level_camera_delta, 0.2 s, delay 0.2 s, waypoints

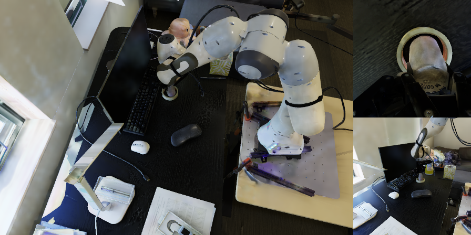R -35 1031 731, 1 100 0, -67 1 -74, 42. Camera 1102, 1 89 46, 100 -1 0

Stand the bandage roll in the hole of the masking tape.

R493509506500501501460
